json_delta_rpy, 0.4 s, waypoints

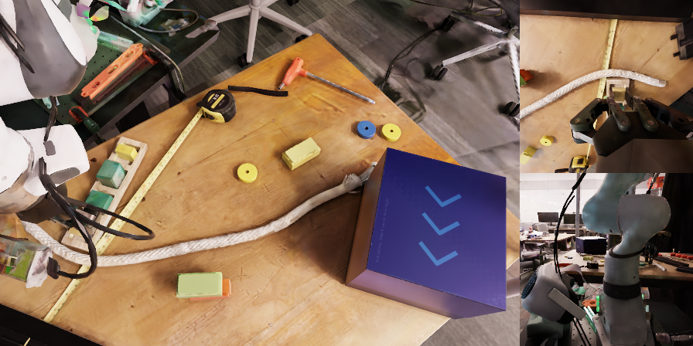R 435 -237 32, 0 1 -100, -91 -41 0, 27. Camera 779 -190 588, -30 35 -89, 75 66 0

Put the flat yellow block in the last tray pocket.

{"arm": {"position": {"x": 2.8, "y": -1.7, "z": -7.0}, "rotation": {"roll": -0.1, "pitch": -0.1, "yaw": -0.1}, "grip": 0.00}}
